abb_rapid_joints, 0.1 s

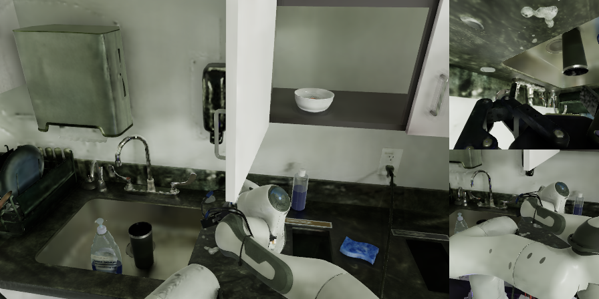R joints 57 -80 -95 -153 -68 149 -26, 478 -37 135, 54 54 -64, -68 73 4, 88. Camera -404 -139 835, 89 7 -45, 7 -100 0
MoveAbsJ [57.3,-80.2,-94.7,-153.4,-67.7,148.5,-26.4], vmax, fine, tool0;
g_MoveTo 87.6;

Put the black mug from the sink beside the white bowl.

MoveAbsJ [71.5,-81.6,-100.6,-149.9,-71.5,152.3,-29.3], vmax, fine, tool0;
